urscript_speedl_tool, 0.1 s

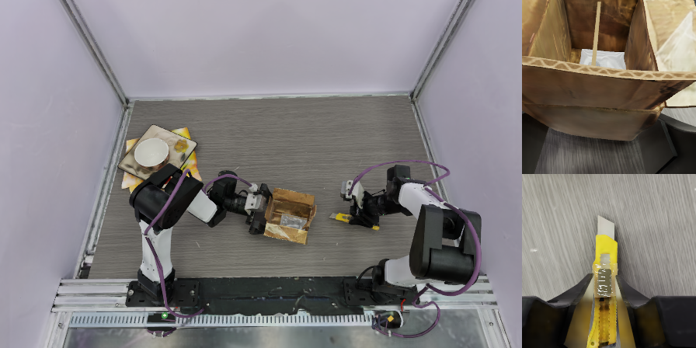R 253 923 388, -66 74 16, 25 1 97, 24. L 18 920 390, 96 18 -20, -22 11 -97, 81. Camera 956, -3 86 51, 100 3 0

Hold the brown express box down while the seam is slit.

speedl(in_tool([-0.024, -0.005, 0.022, 0.00, 0.00, 0.00]), a=5) # right
rq_move(255) # right
speedl(in_tool([0.000, 0.000, 0.000, 0.00, 0.00, 0.00]), a=5) # left
rq_move(48) # left
